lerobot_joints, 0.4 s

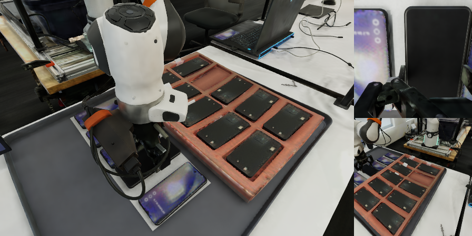R joints -35 45 10 -95 -11 139 -102, 611 -302 34, 0 -1 -100, -99 11 0, 75. Camera 858 -480 466, -47 54 -69, 74 67 2
{"j1.pos": -35.4, "j2.pos": 45.1, "j3.pos": 10.4, "j4.pos": -94.6, "j5.pos": -10.9, "j6.pos": 139.0, "j7.pos": -102.3, "grip.pos": 86}

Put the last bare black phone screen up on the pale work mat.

{"j1.pos": -34.8, "j2.pos": 48.2, "j3.pos": 9.9, "j4.pos": -92.5, "j5.pos": -11.4, "j6.pos": 140.4, "j7.pos": -101.9, "grip.pos": 50}
